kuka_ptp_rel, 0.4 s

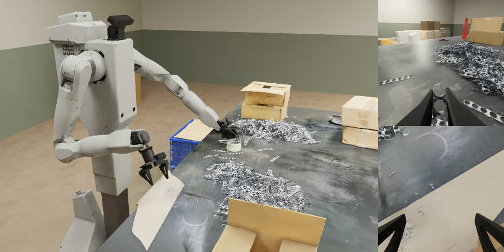R joints 16 -8 3 122 -52 -54 -59, 460 -275 124, 56 -25 -79, -42 -91 -1, 89. L joints 33 57 -68 -54 84 -41 48, 644 436 106, 74 -67 3, -67 -74 0, 17. Torso joints -82. Base. Camera 1110 -1500 893, -36 87 -34, 93 38 0

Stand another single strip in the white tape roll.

R: GRIP(89.4)
L: PTP_REL {A1 -2.39, A2 -1.77, A3 4.68, A4 1.63, A5 -2.07, A6 0.52, A7 1.04}
L: GRIP(30.5)
